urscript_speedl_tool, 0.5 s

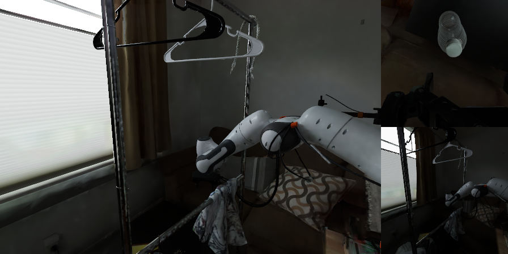R 88 579 1031, 4 97 22, -98 0 20, 84. Camera 861, 0 19 98, 100 0 0

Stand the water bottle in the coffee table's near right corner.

halt
